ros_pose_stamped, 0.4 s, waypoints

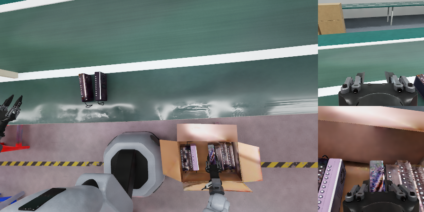R 107 -627 -179, 65 -2 -76, 9 -99 10, 34. L 485 307 243, 88 -12 -47, -13 -99 0, 48. Camera 403 -503 954, 1 17 -99, -4 -98 -17
right_pose: {position: {x: 0.1065, y: -0.6266, z: -0.1790}, orientation: {x: 0.936, y: 0.060, z: 0.345, w: 0.031}}
right_gripper: {position: 0.0338}
left_pose: {position: {x: 0.4852, y: 0.3075, z: 0.2435}, orientation: {x: 0.855, y: -0.056, z: 0.515, w: 0.036}}
left_gripper: {position: 0.0481}

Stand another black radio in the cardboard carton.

right_pose: {position: {x: 0.1080, y: -0.6446, z: -0.1771}, orientation: {x: 0.936, y: 0.057, z: 0.346, w: 0.045}}
right_gripper: {position: 0.0000}
left_pose: {position: {x: 0.4850, y: 0.3066, z: 0.2439}, orientation: {x: 0.855, y: -0.056, z: 0.515, w: 0.036}}
left_gripper: {position: 0.0488}
